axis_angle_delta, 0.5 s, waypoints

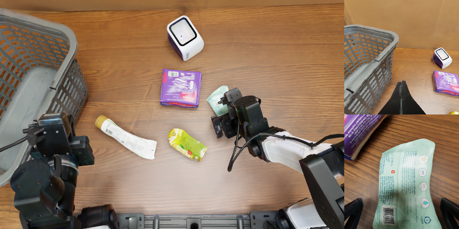R 332 -111 25, 58 25 -77, 40 -92 0, 97. L 209 271 342, 95 9 -31, 9 -100 -1, 0. Camera 19 47 907, 34 2 -94, -1 -100 -3

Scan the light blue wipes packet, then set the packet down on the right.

right position: 1.3 0.2 -1.3; rotation: 0.37 -0.62 -0.69 0.9; gripper: 9.6
left position: 0.0 0.0 0.0
